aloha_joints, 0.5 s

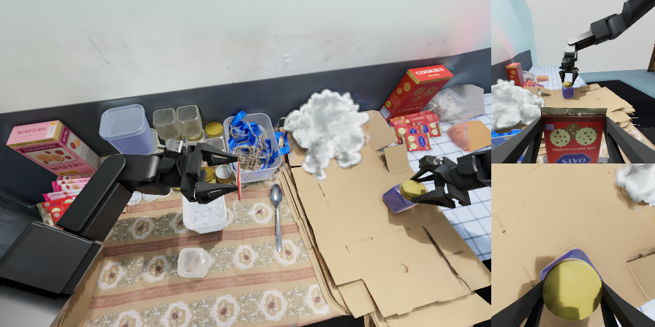R joints -21 63 39 -73 -19 64 14, 443 -419 101, 10 39 -92, 96 -27 -1, 56. L joints 12 -26 -22 87 27 -73 6, 423 49 241, -3 -100 7, -100 3 -1, 62. Torso joints 212. Base. Camera 220 24 628, 50 0 -86, -1 -100 0
[0.218, -0.452, -0.386, 1.522, 0.463, -1.274, 0.102, 0.62, -0.374, 1.093, 0.686, -1.266, -0.338, 1.113, 0.238, 0.56, 0.212, 0.000, 0.000, 0.000]

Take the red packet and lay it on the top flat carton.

[0.232, -0.487, -0.430, 1.526, 0.460, -1.235, 0.140, 0.57, -0.374, 1.146, 0.670, -1.303, -0.448, 1.148, 0.265, 0.80, 0.212, 0.000, 0.000, 0.000]
